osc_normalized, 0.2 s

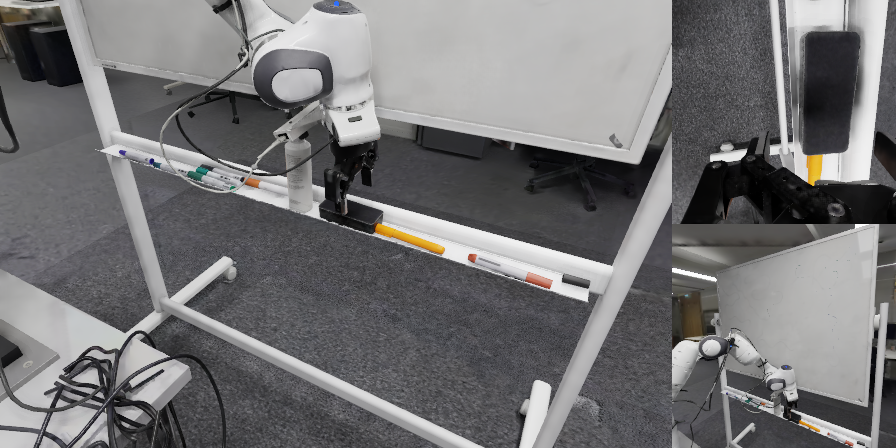R 553 -367 64, 18 -2 -98, 98 -8 18, 88. Camera -91 -676 479, 73 40 -55, 48 -88 0

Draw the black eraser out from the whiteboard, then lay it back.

[0.006, 0.002, -0.008, 0.000, 0.000, 0.000, -1.00]
